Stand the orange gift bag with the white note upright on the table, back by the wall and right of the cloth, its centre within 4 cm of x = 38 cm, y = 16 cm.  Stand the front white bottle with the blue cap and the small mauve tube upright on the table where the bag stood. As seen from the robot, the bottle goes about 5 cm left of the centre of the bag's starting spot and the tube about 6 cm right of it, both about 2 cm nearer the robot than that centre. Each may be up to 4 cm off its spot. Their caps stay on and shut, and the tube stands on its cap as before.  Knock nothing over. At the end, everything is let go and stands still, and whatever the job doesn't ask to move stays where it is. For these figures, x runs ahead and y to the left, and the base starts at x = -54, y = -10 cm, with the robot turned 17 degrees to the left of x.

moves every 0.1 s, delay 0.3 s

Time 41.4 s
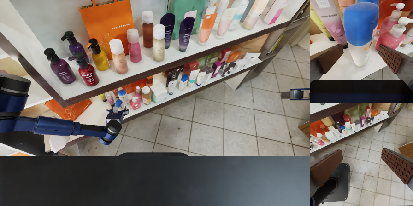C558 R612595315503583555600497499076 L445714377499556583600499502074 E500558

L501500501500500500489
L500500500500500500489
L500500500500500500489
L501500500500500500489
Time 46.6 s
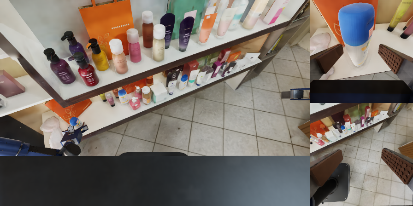C558 R612595315503583555600497499076 L384712341476557579595499530075 E500558

L545497516500503499500
L545499525500503500500
L545499528500503500495
L545499528501503499495
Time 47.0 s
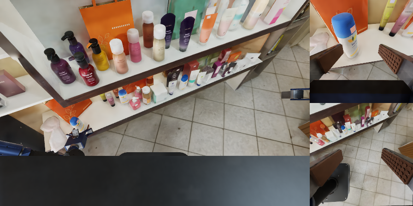C558 R612595315503583555600497499076 L398708339478557579596498527075 E500558

L546499528501503499490
L546499527500503500493
L539499531500503500500
L532499536500503499500
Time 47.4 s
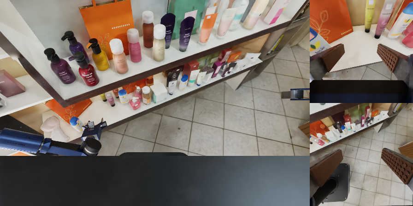C558 R612595315503583555600497499076 L417708351482556581597498523068 E500558

L516499537
L501499537
L497499528501501501500
L497498519
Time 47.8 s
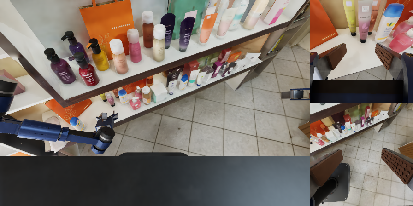C558 R612595315503583555600497499076 L430708365486557581598498519064 E500558

L499499508
L500500502
hold
hold
